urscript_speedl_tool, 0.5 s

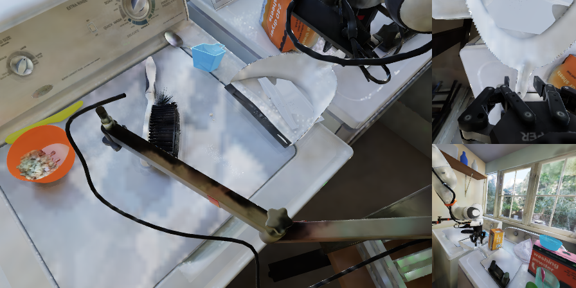R 270 452 457, 17 98 12, -61 1 79, 46. Camera 533, 0 89 46, 100 0 0

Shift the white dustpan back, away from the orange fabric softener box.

speedl(in_tool([0.000, 0.000, 0.048, 0.00, 0.00, 0.00]), a=5)
rq_move(114)
